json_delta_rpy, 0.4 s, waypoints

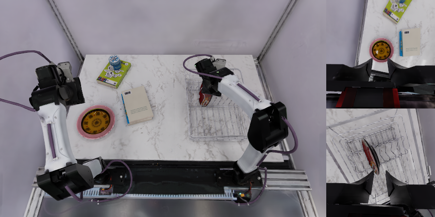R 376 -204 158, 56 -33 -76, -35 -93 14, 35. L 261 393 261, 64 14 -75, 21 -98 0, 49. Camera -172 16 928, 51 2 -86, 1 -100 -2

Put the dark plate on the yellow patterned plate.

{"right": {"position": {"x": 5.5, "y": -0.1, "z": -21.2}, "rotation": {"roll": 0.0, "pitch": 1.6, "yaw": 2.0}, "grip": 0.00}, "left": {"rotation": {"roll": -0.1, "pitch": 0.1, "yaw": 0.0}, "grip": 0.59}}
